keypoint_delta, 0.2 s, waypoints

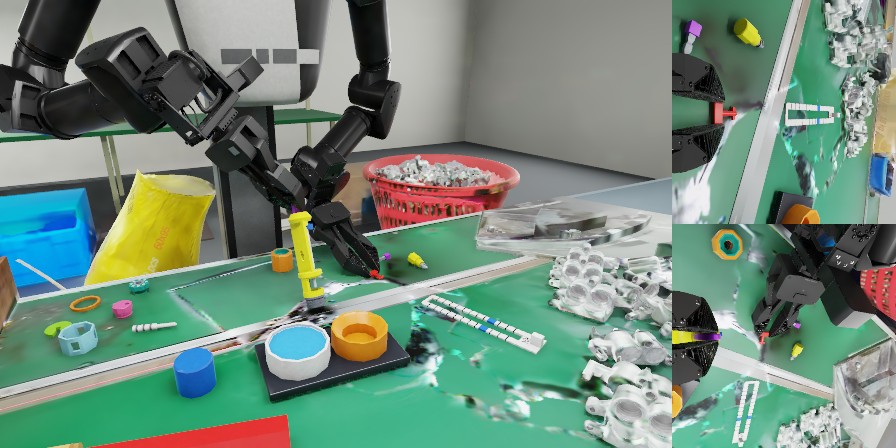R -67 203 645, 60 76 23, 70 -37 -61, 6. L 61 356 708, 60 52 -62, -72 -1 -70, 21. Camera 366, -1 34 94, 100 2 0

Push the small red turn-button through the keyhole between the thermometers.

R484505484507498489497502495 L499501500511499511490498490
